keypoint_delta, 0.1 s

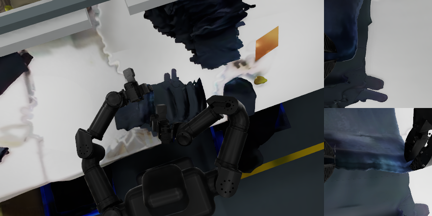R -42 1315 187, -28 85 46, 96 22 16, 9. L -71 1317 347, 34 90 29, 85 -42 30, 9. Camera 1432, 0 98 18, 100 0 0

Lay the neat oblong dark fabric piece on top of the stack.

R512513503507504497490500494 L511513500491504497507497502
